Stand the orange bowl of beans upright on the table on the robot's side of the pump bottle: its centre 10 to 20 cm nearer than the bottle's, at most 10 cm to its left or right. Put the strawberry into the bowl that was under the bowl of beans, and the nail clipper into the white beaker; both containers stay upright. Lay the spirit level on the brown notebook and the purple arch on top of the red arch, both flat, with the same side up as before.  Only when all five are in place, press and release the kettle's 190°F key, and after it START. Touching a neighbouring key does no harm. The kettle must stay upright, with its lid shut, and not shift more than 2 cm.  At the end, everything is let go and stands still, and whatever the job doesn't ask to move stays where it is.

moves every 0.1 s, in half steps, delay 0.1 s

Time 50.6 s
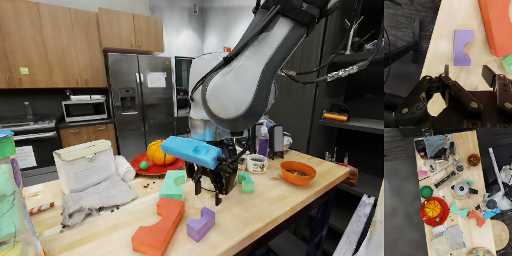C515 R508575346500600500424500565062e587436303

hold
R502524501
R502544501
R504554500
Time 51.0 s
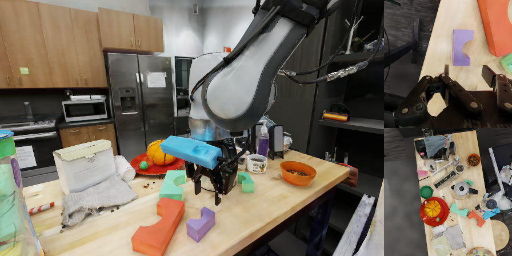C515 R507576346499600500424499565062e586436304

R507560499
R509556499
R508548501
R507540499
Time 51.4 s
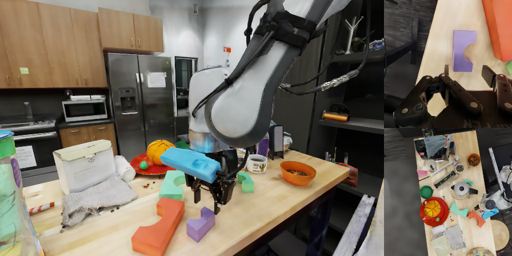C515 R507583346499600500424500565062e581436311

R507532499
R505524498
R505522498
R505520498
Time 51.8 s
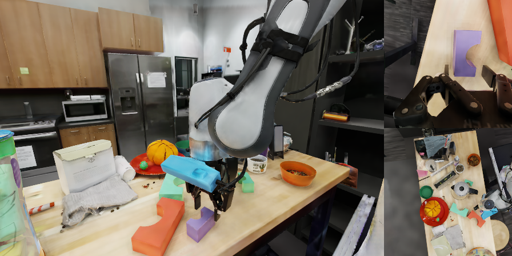C515 R507588346500600500424500566062e578437316

R505522498
R507516499
R507512499
R506506500
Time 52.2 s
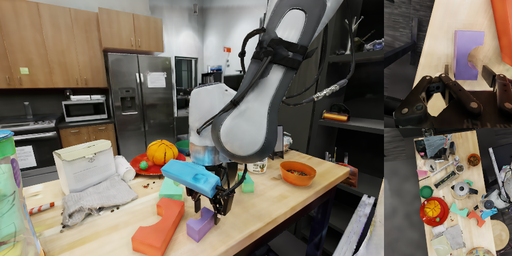C515 R507590346500600500424500565062e576438319

R504502500
R504500500
R504500500
R504500500
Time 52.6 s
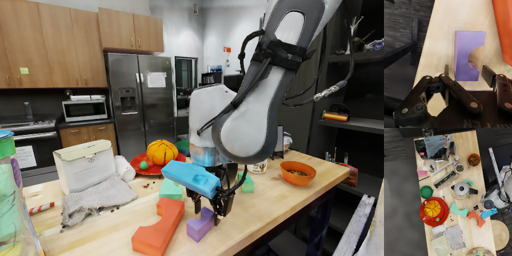C515 R507591346500600500425500566062e576438319

R506500500
R506500500
R504500500
hold
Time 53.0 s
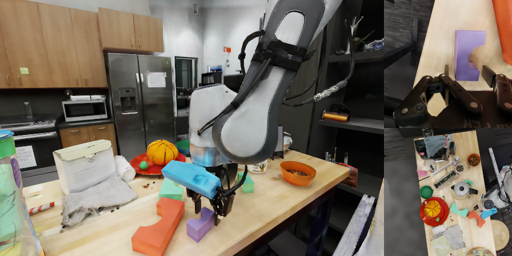C515 R508591346500600500425500566062e576438319

hold
R502498501501500498460
R502498501501500498460
R502498501501500498460
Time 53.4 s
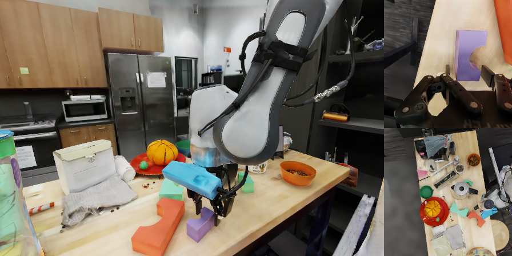C515 R508591346500600500424500566054e576438319

R502498501500500500460
R502498501500500500460
R502498501500500500469
R502498501500500500469
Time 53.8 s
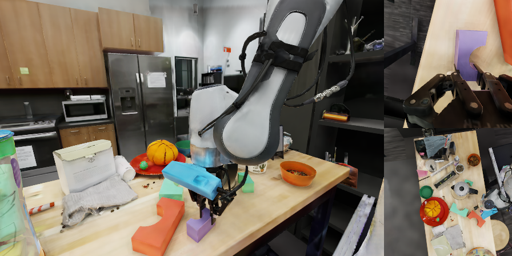C515 R508591346500600500424500566030e576438319

R502498501500500500469
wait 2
R502468501
R500438500
R471414501501482498490
R440396499503464499490
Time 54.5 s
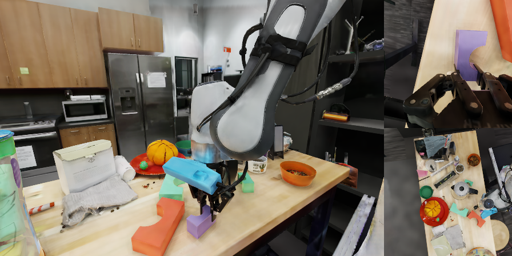C515 R508588347500600499425500567030e578437316

R395402498502442501490
R364418498498428499490
R370460501494432498490
R386498503493442497490
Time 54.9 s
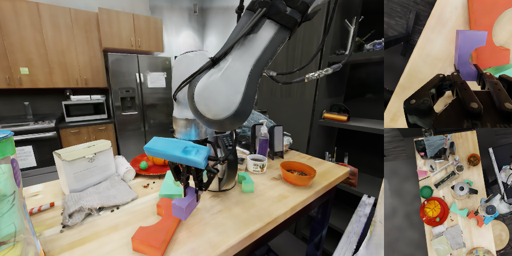C515 R495573347498600504411497545030e582436310

R423536503491460496490
R451560499489476495490
R470560499491486496490
R475552503492492499490
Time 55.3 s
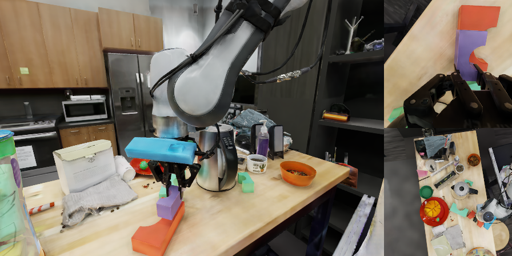C515 R486573347499600503404498529030e577437316

R479544504496496500490
R478538506
R479530504
R480522502
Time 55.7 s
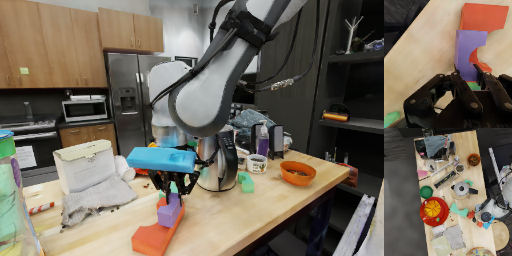C515 R486579347500600501403500526030e573439322

R478516502
R480512502
R480512502
R480512502
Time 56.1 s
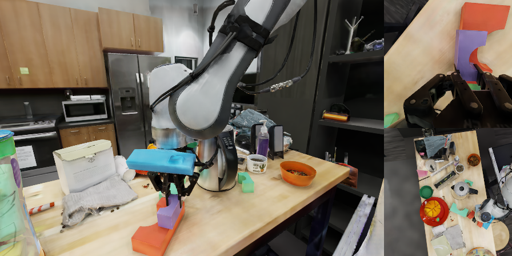C515 R485580347500600501403500525030e572439323

R482512501
R487510499
R494508500
hold
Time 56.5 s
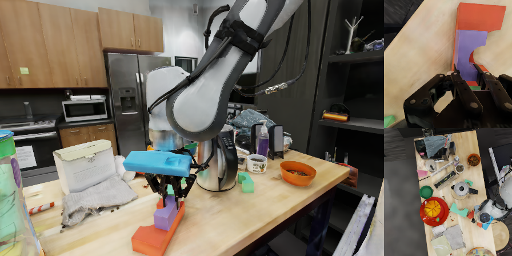C515 R483581347500600500403500526030e570440325

hold
R502496501
R502494501
R502496501
R504496502
R504496502
R504496502
R504496502
R504496502
R504496502500500500540
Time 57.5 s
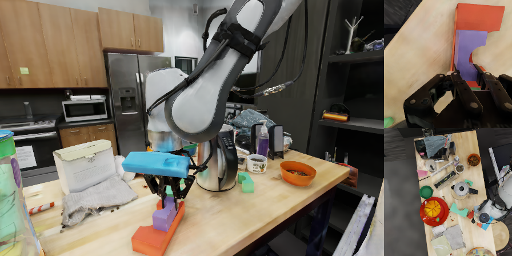C515 R483582347499600500403500526030e570441326

R504496500500500500540
R504498500500500500540
R507500499499500497533
R507472499499500497524
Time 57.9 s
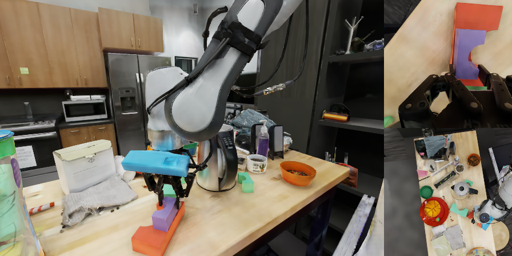C515 R482581348499600500403499526047e570441326

R507442499499500497516
R501414507498500499507
R493396517
R471414555501502503490
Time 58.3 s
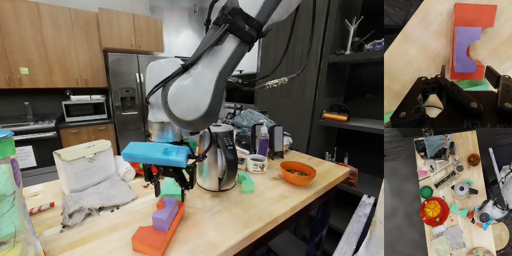C515 R483575349499600500404499528072e573439322

R451440592500508504490
R432470628498512504493
R421492651495516502500
R410510662495518502500
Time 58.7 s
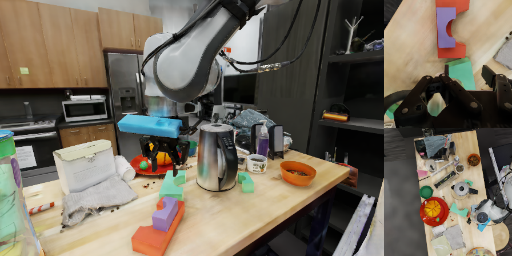C515 R478563358495600504405494531062e576438319

R400522664493520501500
R396528663493520501500
R394528664493520501500
R394530664495520502500
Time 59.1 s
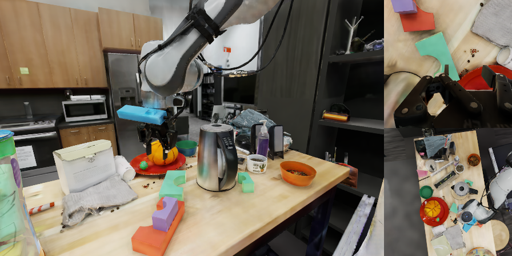C515 R468561382493600505409491540062e568443333

R392532663497520501500
R396536658497520501500
R398542653497520501500
R416566621497516501500
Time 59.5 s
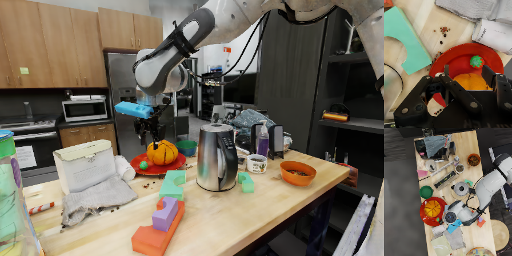C515 R455561406490599507413488549062e559454347

R432588591498512499500
R454582555497508497500
R471562529497504497500
R482538518
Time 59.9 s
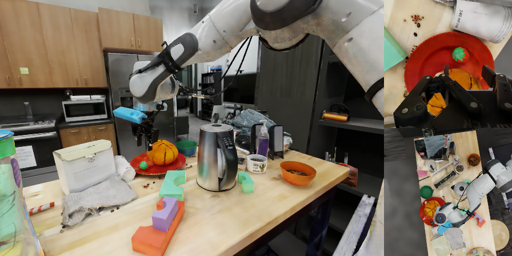C515 R445569420488599507417486554062e550467355

R490522513
R495516511
R501520509
R499522508
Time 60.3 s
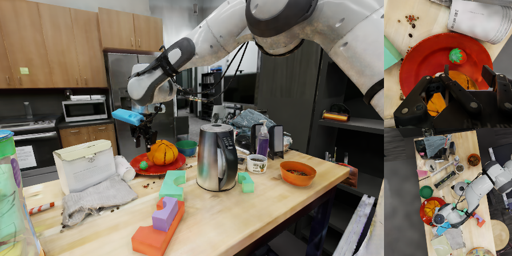C515 R444570421488599507417486555062e548469356

R498520506
R498512504
R497504501
hold
